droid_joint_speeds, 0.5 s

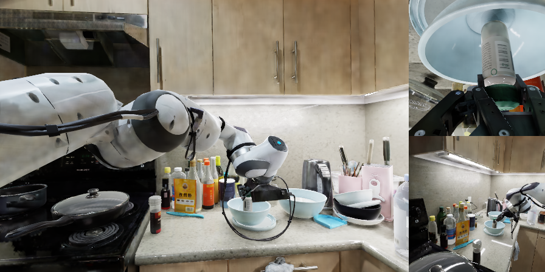R joints -7 64 -19 -52 69 129 -85, 882 -148 114, 57 41 -71, -58 82 0, 39. Camera 25 -323 387, 92 40 -1, 40 -92 -2

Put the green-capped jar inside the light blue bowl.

[-0.01, 0.03, 0.02, 0.02, 0.00, 0.02, -0.01, 1.00]
